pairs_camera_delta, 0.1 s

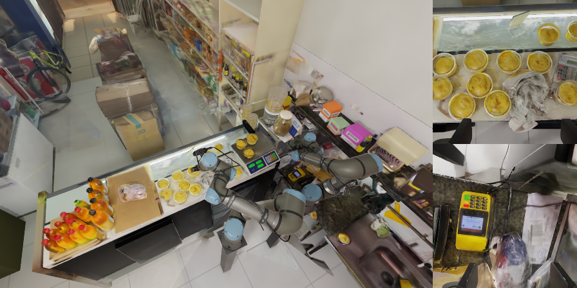R 706 107 1773, 1 52 85, -60 -68 42, 74. L -97 151 1308, -20 23 95, 91 -31 27, 88. Camera 1529, 0 -64 -77

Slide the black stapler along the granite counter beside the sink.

R: position x=+66 y=+99 z=+56 rotation rx=-6.7 ry=+6.3 rz=+2.5
